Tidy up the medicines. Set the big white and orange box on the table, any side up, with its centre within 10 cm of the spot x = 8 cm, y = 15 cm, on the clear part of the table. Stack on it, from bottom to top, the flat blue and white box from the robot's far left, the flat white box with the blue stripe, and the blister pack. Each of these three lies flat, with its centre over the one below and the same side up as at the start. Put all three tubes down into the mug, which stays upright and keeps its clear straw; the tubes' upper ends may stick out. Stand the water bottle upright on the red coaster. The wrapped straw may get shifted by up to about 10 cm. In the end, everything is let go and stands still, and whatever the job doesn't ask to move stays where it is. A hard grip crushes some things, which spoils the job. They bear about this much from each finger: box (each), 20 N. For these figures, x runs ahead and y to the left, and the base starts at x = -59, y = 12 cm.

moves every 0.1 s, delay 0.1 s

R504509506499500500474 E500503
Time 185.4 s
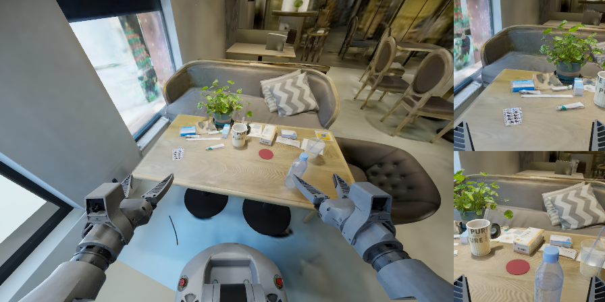C545 R568604325499533594600499501119e549559163 L436604323498534594600499503119e439555159 E500544

R507517512498499500474
R510523518498498501490
R511525521498498501500
R509520517
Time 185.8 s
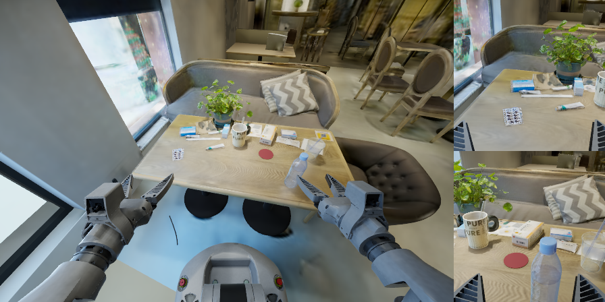C545 R571612330498536593600500503091e552568167 L436604323498534594600499503119e439555159 E500544

R508520518499499500500
R510524519498498500500
R510521518
R508517516499499500500
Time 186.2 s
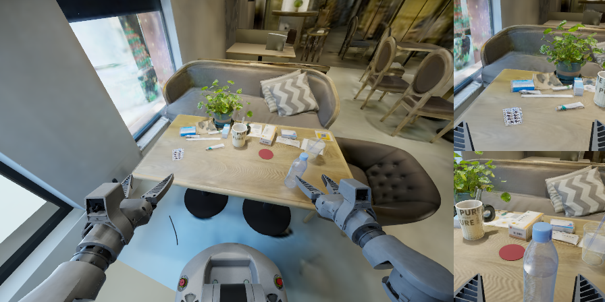C545 R575621336496539592600500504091e556579175 L436604323498534594600499503119e439555159 E500544

R507515513
R506513511499499501500
R505510509
R503505506
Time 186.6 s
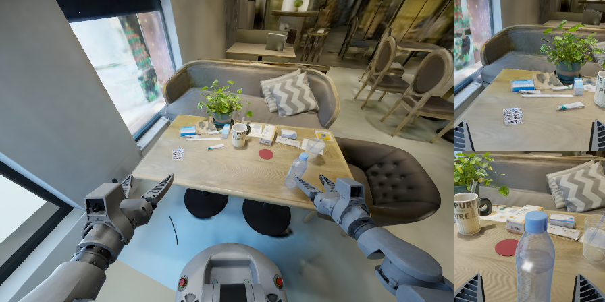C545 R577627341495540591600501505091e558584181 L436604323498534594600499503119e439555159 E500544

R503505505
R503506505499500500500
R503505505
R503504504
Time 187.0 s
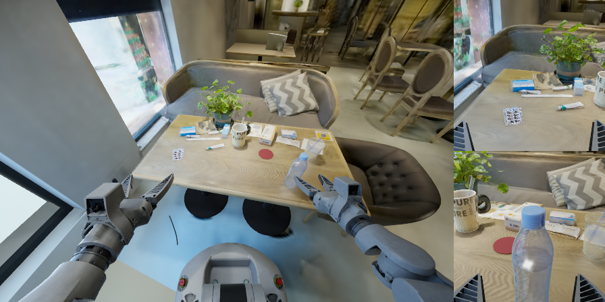C545 R578630343494541591600501506091e559587183 L436604323498534594600499503119e439555159 E500544

R503504503
R503504504500499500500
R503503505
R502501504
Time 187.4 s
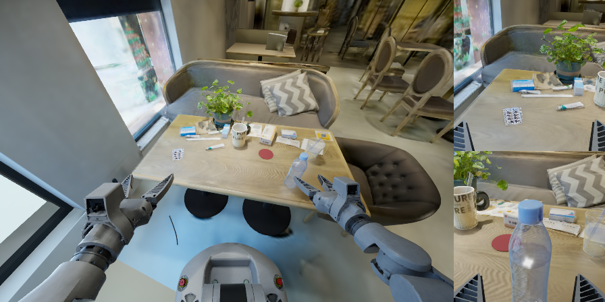C545 R579632344494542591600501506091e560588185 L436604323498534594600499503119e439555159 E500544

R501499502
hold
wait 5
R499506514
R498512526
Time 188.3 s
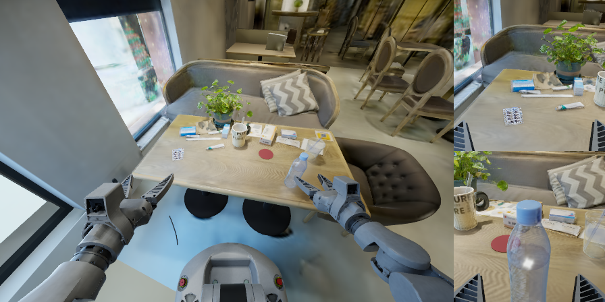C545 R580633346494541591600501506091e561589186 L436604323498534594600499503119e439555159 E500544

R497511523
R498509519
R498510518499500500500
R498509517
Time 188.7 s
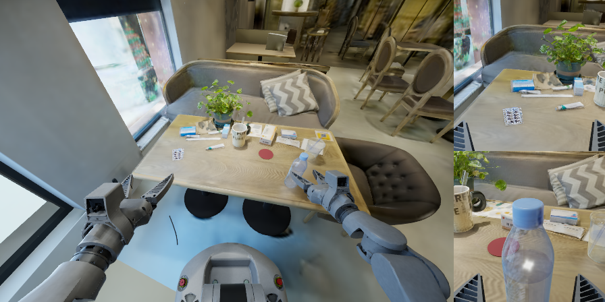C545 R579637354494541591600501506091e562594194 L436604323498534594600499503119e439555159 E500544

R498506514
R498505509
R498505508
R498506507
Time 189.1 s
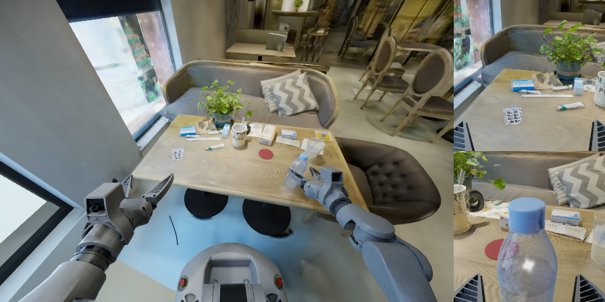C545 R579638359494541591600501506091e562597199 L436604323498534594600499503119e439555159 E500544

R498505506
R498504505
R498504505
R498505505
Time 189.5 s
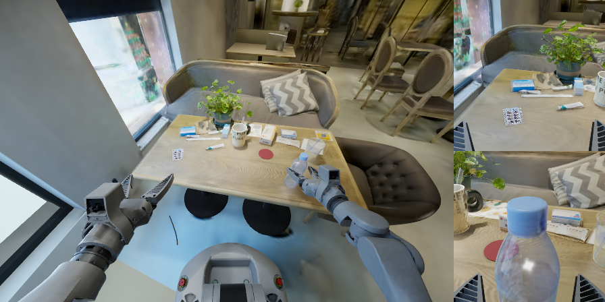C545 R579640362494541591600501506091e563598202 L436604323498534594600499503119e439555159 E500544

R499505504
R499504502
R498502500
R498502500
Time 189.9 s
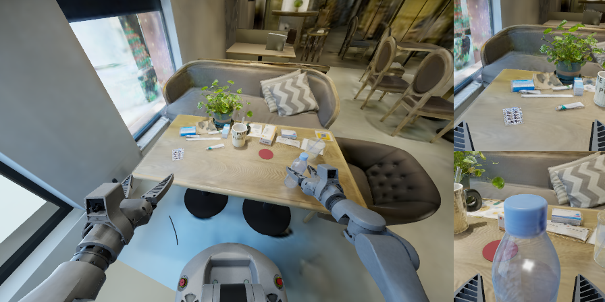C545 R579641364494541591600501506091e563599203 L436604323498534594600499503119e439555159 E500544

R498502499
R498502499
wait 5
R500500500499500500494
R500500500500500500494
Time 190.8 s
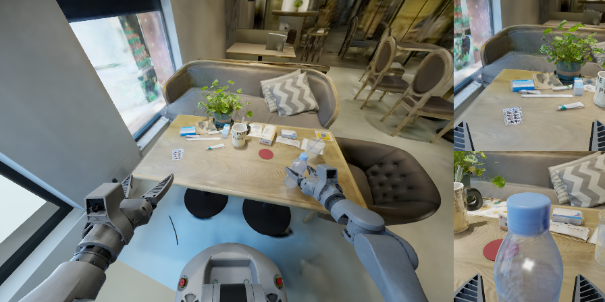C545 R578641364494542591600501506091e563599203 L436604323498534594600499503119e439555159 E500544

R500498501501500500488
R500499501500500500488
R500500500499500500488
R500499500500500500488
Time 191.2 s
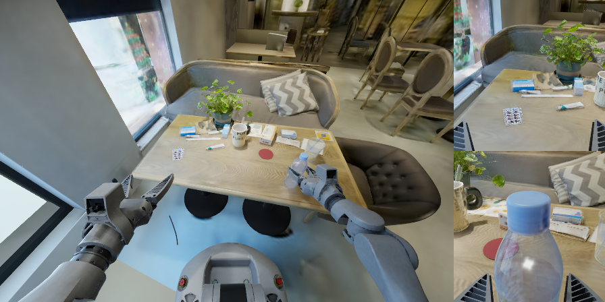C545 R578641363494542590600501506072e563599204 L436604323498534594600499503119e439555159 E500544

R500498501501500500488
R500499501501500500488
R500499500500500500488
R500499500500500500488
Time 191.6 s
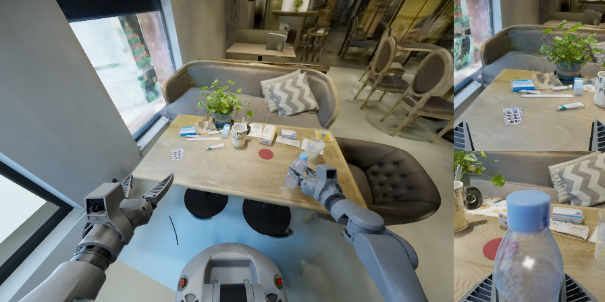C545 R578641363494542590600501506063e563599204 L436604323498534594600499503119e439555159 E500544

R500499500500500500494
R500499500500500500494
R500486501500500500494
R499473502500500500504
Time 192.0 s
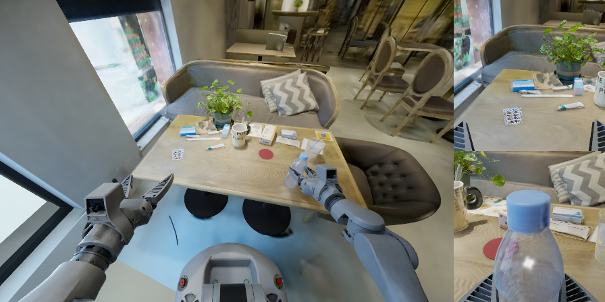C545 R578641363494543590600501507063e563599204 L436604323498534594600499503119e439555159 E500544

R496470515
R492476526
R490480528
R489486531501499500500
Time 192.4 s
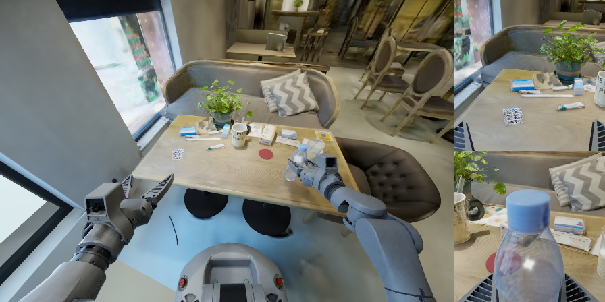C545 R576632369494543590600501506063e563602210 L436604323498534594600499503119e439555159 E500544

R488492535
R489496537
R494497524
R494497523501499500500
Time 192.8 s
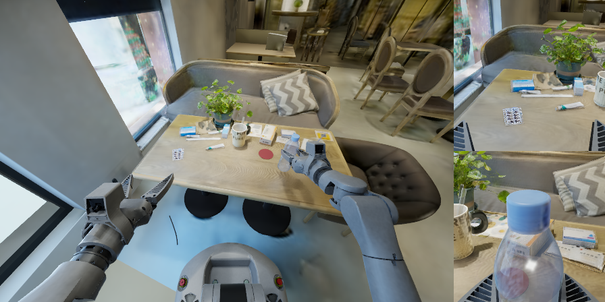C545 R571630381493543590600501507063e563605223 L436604323498534594600499503119e439555159 E500544

R491500530
R488498536
R493497523
R493498523
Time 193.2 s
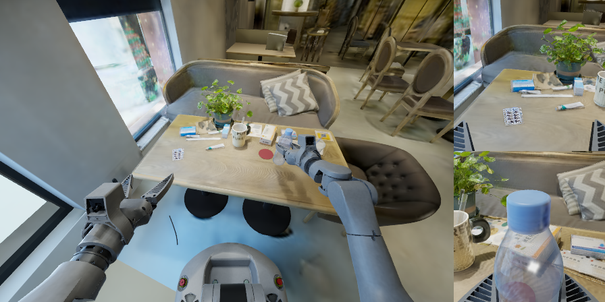C545 R566630392492542590600501508063e562606233 L436604323498534594600499503119e439555159 E500544

R490501530
R487499536500499500500
R494496524
R494497524
